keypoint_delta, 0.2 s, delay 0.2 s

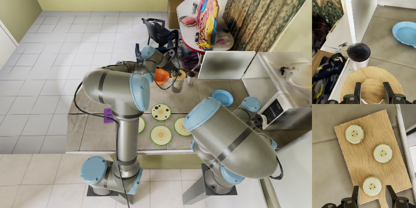R 498 942 446, 17 98 -3, -16 0 -99, 41. L 162 814 826, 67 71 22, 31 0 -95, 34. Camera 997, 1 82 57, 100 -1 0

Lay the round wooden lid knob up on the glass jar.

R500500500501499504499500496 L505503502489500533510500468
